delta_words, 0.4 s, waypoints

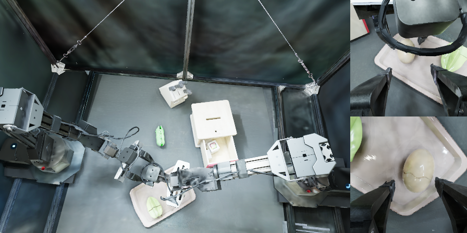R 21 908 127, -10 99 5, 28 -2 96, 55. L -72 864 167, 82 42 -39, -43 0 -90, 56. Camera 940, 2 91 42, 100 -2 0

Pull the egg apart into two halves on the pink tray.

R right 27 up 31 near 16 tipaway 10 cw 10 tipleft 26 open 1 L right 0 tipaway 0 close 1
